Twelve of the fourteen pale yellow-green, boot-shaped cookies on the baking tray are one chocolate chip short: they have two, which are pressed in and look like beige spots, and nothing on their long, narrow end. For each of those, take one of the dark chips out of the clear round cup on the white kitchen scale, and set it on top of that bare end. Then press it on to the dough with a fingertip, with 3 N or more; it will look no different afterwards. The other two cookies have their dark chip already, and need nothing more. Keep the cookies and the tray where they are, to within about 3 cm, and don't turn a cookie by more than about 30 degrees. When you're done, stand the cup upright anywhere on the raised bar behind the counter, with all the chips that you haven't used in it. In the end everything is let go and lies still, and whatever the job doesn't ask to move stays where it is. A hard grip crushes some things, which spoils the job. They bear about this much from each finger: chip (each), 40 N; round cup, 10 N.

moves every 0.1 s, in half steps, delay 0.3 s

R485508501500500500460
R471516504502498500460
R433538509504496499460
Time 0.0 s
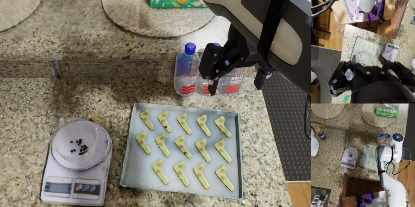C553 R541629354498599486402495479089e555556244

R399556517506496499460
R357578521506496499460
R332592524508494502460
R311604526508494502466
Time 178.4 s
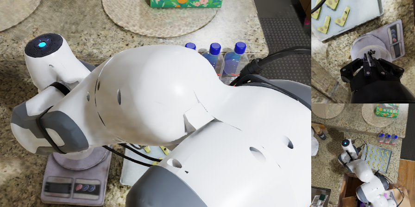C553 R456695365504600505453506412013e521570284

R505502495
R505502495
R505502495
R505502495
R505502495
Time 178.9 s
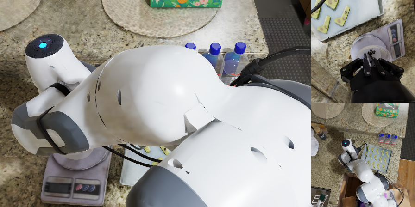C553 R456695365503600506453506412013e521570283

R505496497
R503492496
R507492495
R512494492
R511494494
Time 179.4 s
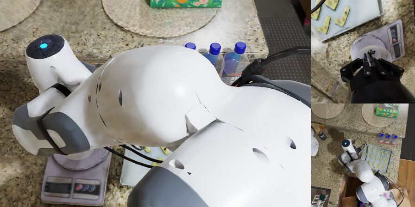C553 R457695365503600506453506412013e522570283

R507494495
R502494498
R500494500
R500494502
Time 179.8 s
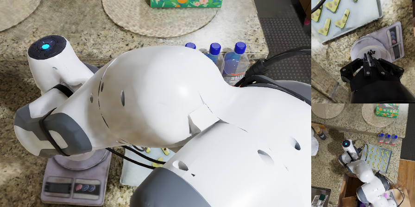C553 R458695364504600505453506412013e522569283

R500494502
R498494502
R498494502
R498494502
R498494502
R498494502
R498494500
R498496500
hold
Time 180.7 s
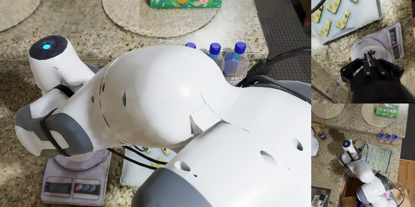C553 R458695364504600505453506412013e523569282

hold
R498504502
R498508502
R498508502
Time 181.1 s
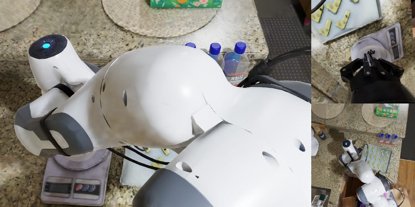C553 R458694364504600505454506412013e523569282

R498508502
R498508502
R498508502
R498508502
R497508504
R497506504
R497504504
R497502505
R497502505
R497502505
R497502505
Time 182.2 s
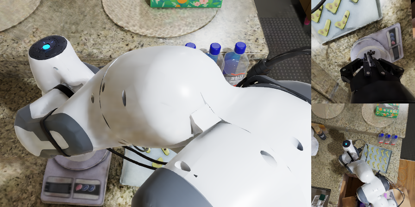C553 R458695364504600505453506412013e522569283

R497502505
R497502504
R497502504
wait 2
R498502500502500502488
R500502500502500502488
R500502498500500500490
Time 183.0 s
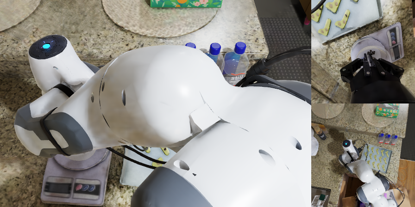C553 R458695364504600505453506412013e522569283

R503502495
R503502495
R503502495
R503502495
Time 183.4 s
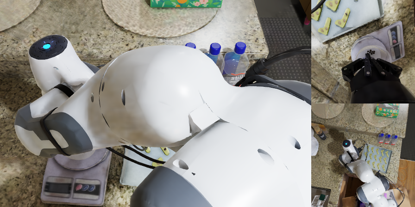C553 R457695365503600506453506412002e522569283

R503502495
R503502495
R503502495
R503502495
R503502495
R503502495
R503502495
R503502495
R503486495500500500514
R503470495500500500511
R501438496500500500509
R500410498
R479392504497500504500
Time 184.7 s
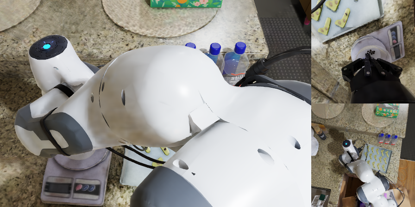C553 R458695365503600506453506412013e523569282

R460386508495500505500
R447410512492500509500
R442440515490500508500
R456464516493500507500
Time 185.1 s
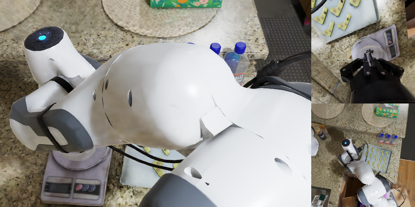C553 R457686363504600504453505412013e524567280

R468478518495500505500
R476482518
R480482516
R480478516
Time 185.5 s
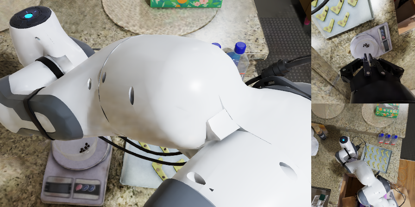C553 R452681363502600501453502412013e524567280

R485480515
R490486510
R497494505
hold
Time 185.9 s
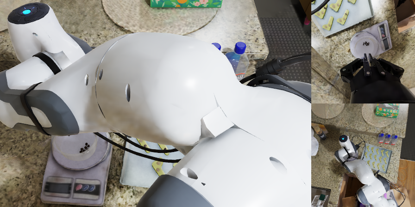C553 R450679364501600500453500412013e523568281

hold
hold
hold
hold
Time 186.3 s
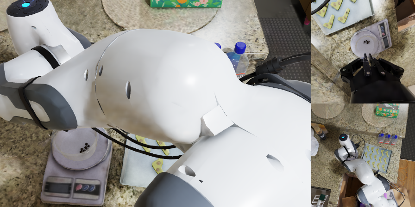C553 R450678365501600500453500412013e523568281

hold
R511508498502504500500
R519518496504506499500
R536536493509510498500
R549554491511516496500
R549564491513516494500
R544566493513514494500
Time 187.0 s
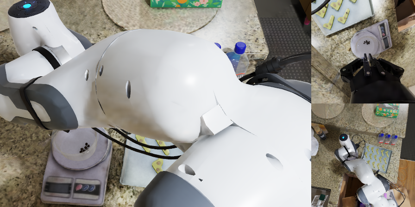C553 R451680365501600499453500412013e523568282

R530554494511510496500
R519542498509508498500
R512526500509506498500
R509514504509504498500
